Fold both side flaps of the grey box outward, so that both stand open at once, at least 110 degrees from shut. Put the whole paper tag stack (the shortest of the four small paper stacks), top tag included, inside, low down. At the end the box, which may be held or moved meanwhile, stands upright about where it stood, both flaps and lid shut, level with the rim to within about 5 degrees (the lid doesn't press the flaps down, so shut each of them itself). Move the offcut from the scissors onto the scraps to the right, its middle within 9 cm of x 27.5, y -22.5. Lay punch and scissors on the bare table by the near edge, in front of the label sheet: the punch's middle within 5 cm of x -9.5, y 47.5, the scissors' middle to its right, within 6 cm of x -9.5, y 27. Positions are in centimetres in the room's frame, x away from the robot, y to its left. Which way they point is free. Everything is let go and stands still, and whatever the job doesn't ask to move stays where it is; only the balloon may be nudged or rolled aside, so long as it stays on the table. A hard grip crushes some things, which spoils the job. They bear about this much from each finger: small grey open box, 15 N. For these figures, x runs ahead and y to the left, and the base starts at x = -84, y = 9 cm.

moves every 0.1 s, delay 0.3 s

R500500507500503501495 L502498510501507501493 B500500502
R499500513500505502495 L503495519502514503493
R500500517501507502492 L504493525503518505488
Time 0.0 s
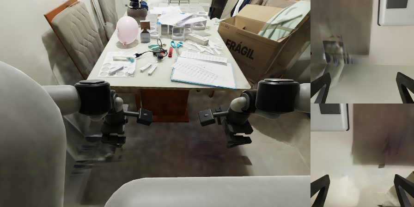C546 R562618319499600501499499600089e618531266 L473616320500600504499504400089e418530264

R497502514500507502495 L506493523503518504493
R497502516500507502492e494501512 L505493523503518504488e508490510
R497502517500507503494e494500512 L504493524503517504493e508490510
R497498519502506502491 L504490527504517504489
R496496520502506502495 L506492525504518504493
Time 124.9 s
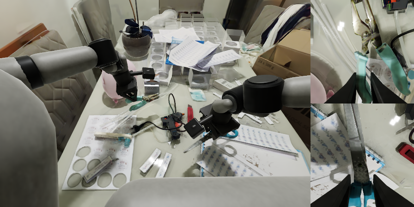C546 R546612318504600501456500590031e608520273 L478608357524597505517501401018e424535282

B483509500
B483509500
B483510500
B483510500
B483510500
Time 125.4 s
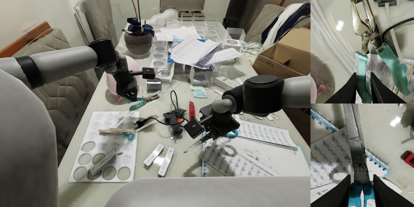C546 R547612321504600501456500590031e609520276 L479608360524597505516501401018e425535285

B483509500
B483509500
B483509500
B483509500
B483510500
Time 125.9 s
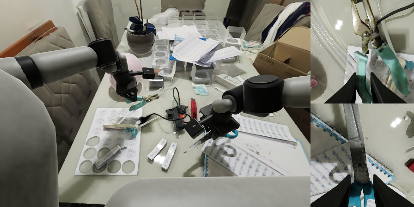C546 R545614322504600501457500590031e607522276 L477610362524597505515501401018e423537287

B483510500
B483510500
B483509500
B483509500
B488507500
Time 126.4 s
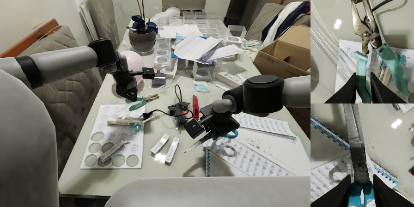C546 R547613320504600501457500590031e608521274 L479608360524597504515501401018e424535285

B492505500
hold
hold
hold
hold
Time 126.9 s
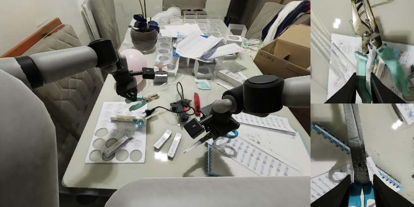C545 R549613322504600501456500590031e611521278 L481608362524597505516501401018e426534286

R490502495500504500500 L492501488500503500490
R480503490500507500500 L484503475500506500490
R471505484499506502500 L478504469499507500490
R468507480498505502500 L475505470500506501490
R471507482499506501500e483515524 L477504470501506500490
R470506483499506501500e481516525 L479503470501506500490
R471505483499505501500 L477503470500506500490
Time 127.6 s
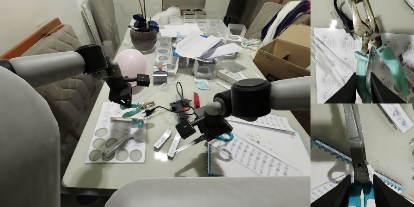C545 R542614320505600502467500594031e607525284 L475609351524597501507500400018e421530278

R470505485500506502500 L477503470500506500490
R469505484499506502500 L477503471501506501490
R469505483499506502500 L477504470501506501490
R469504484499506502500 L479503470501507500490
R469505483499506502500e470519520 L478503471501506500490
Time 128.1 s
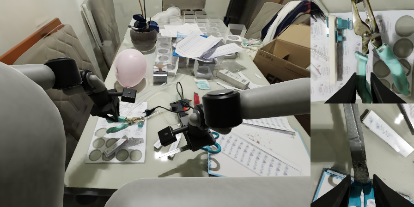C545 R530616313505600501480500598031e598535295 L465611335525597498495499400018e417522264

R471505486500506501500 L478503471501506501490
R473504489500508501500e468511517 L478503470501507501490
R470502488500508501500e461479518 L479503471501507500490
R468503487500510501500e444429514 L479504471501507500490
R472502492503511500500e431407506 L479506470500508500490
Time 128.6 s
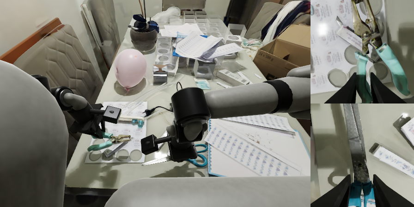C545 R519619306505600500490500600031e584539303 L456612319524597495483499402018e416514251

R481497505506508499500e446430498 L485505478500506500490
R483506505505502499500 L487513482500503500490
R483521494 L485521481501502500490
R487521490 L488521481
R490512495e476493497 L493521491
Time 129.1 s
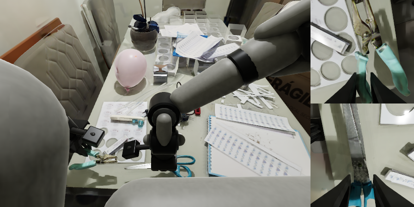C545 R507623300503600500504500600031e561519306 L447616306523597493471500404018e417510244

R496511500e482492496 L499525500
R501513500 L500526501
R498512498 L503521501
R498508497e490497498 L501511501
R499505495e492495497 L500505500
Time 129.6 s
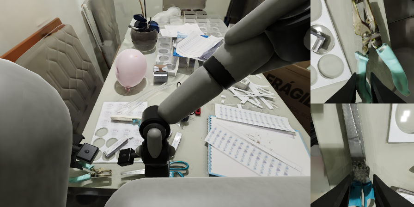C545 R504630300504600501503499600031e551517305 L445627302523597493471500404018e417512245

R499501497499500500526 L500502501501501500516
R500501497499500500526 L500502501501501500516
R500501498499500500516 L500501500500501500513
hold
hold
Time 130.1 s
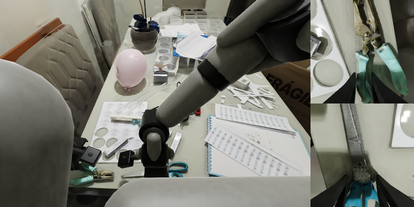C545 R504631299503600501503499600054e549517305 L445629302523597493471500404031e416514247

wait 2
R502484501 L501486501500499500500
R504467504 L501470504500497500500
R510451514e515450477 L504458517500491500500
R518448523e521446470 L504457528501485501500
R514466520 L509471535501483502500
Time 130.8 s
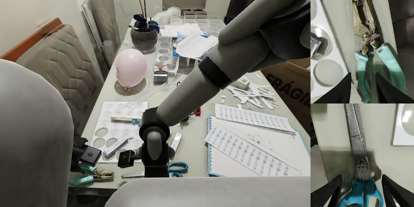C545 R504624299503600498502502600055e551511302 L446623302524597492474499404033e416513247

R505486511 L515484536501483503500
L513495521500490502500
R500499498 L517497521500491500500
R500499498 L515498529500486501500
R500499498 L514498528501490502500
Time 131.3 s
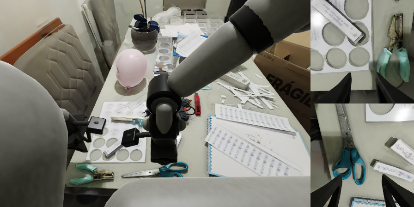C545 R508613305503600500504500600055e556499296 L450614315522597497497498400033e417511247

L517498527501490501496
L516499531500486502500
L513498528501489502500
L518498527501490501500
L516498531500485502500
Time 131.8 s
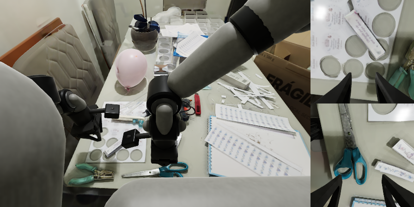C545 R509613304503600500503500600055e556499296 L456615328519598501521497402029e417518259

L513498528501489502500
L519500524500490500500
L517501528499486501500
L514501525500489502500
L520499524500490501495
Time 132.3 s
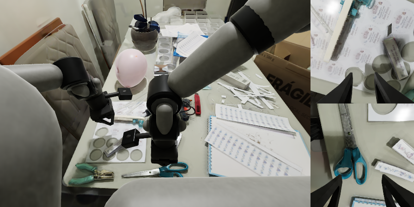C545 R509613304503600500503500600055e556499296 L462614339515599504539497408029e419526272

L518500527499486501495
L513500525500488501500
L518502522499489501500
L516503523498487501500
L515503522499489501500
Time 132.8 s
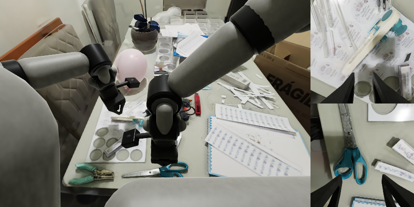C545 R509613304503600500503500600055e556499296 L469614355510599507560499420024e427536286

L515505515499493500500
L510507513499494500500e516504514
L505507512499494500500e515499512
L505501513501495501500
L507500511501497500500
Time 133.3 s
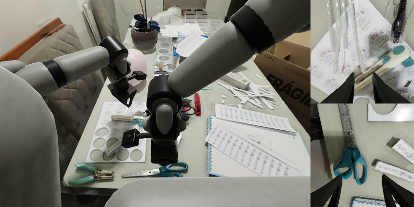C545 R509613304503600500503500600055e556499296 L473617363508600506572499431024e434544295

L507501507500497499500
L502502505499497500500e508493506
L501502504e508490506
L503498507501498500500
L504497508
